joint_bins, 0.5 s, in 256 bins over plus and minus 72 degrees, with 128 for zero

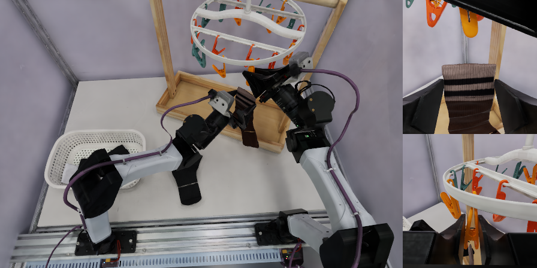R joints 5 63 53 31 -32 14, 349 -176 423, 73 60 33, 64 -77 -2, 17. L joints -57 109 75 51 -8 2, 337 -168 322, 62 -72 30, -75 -66 -1, 70. Camera -126 -29 888, 52 -1 -85, -5 -100 -2

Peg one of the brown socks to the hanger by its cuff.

128 128 128 128 128 128 0 128 128 128 127 128 128 193
